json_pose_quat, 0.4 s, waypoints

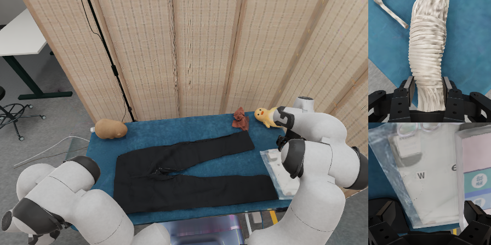R 506 -514 144, -35 1 -94, -10 -99 3, 85. L 206 687 27, 25 -22 -94, -66 -75 0, 34. Camera -40 70 1098, 63 1 -78, -1 -100 -3
{"right": {"position": [0.506, -0.514, 0.144], "rotation": [0.007, 0.982, -0.054, -0.179], "gripper": 0.085}, "left": {"position": [0.206, 0.687, 0.027], "rotation": [0.061, 0.922, -0.346, 0.161], "gripper": 0.034}}

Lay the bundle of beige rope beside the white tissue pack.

{"right": {"position": [0.487, -0.434, 0.162], "rotation": [-0.030, 0.972, -0.156, -0.173]}, "left": {"position": [0.207, 0.681, 0.053], "rotation": [0.062, 0.921, -0.350, 0.160], "gripper": 0.000}}
